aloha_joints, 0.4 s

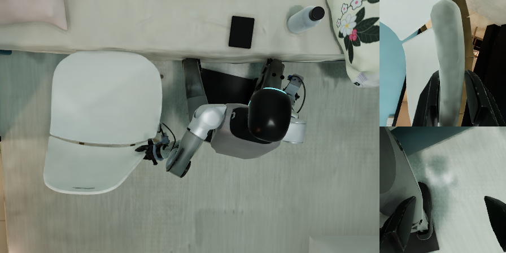R joints -27 -10 -15 77 6 -11 4, 145 -217 270, 43 -11 -90, -22 -98 2, 78. L joints 66 27 -15 -22 29 70 12, -241 358 554, -36 77 -53, -79 -55 -27, 24. Camera 95 219 1898, -14 -3 -99, 22 -97 -1
[1.158, 0.474, -0.265, -0.391, 0.499, 1.218, 0.215, 0.31, -0.475, -0.176, -0.267, 1.352, 0.098, -0.191, 0.078, 1.00]

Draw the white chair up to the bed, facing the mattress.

[1.151, 0.494, -0.257, -0.414, 0.517, 1.234, 0.222, 0.00, -0.475, -0.176, -0.267, 1.352, 0.098, -0.191, 0.078, 1.00]
